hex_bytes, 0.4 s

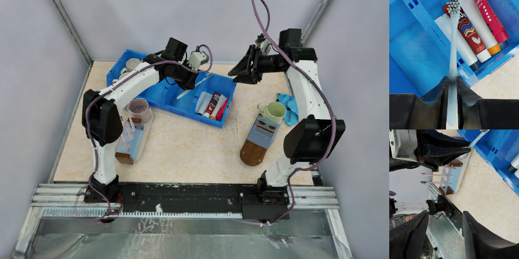R 153 554 541, -82 45 36, 53 84 15, 44. L 3 679 600, 61 69 39, 54 1 -84, 9. Camera 874, 2 87 49, 100 -2 0

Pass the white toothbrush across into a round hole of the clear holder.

8008008008008008007A68FB93E7AD66A92C8D2FFF
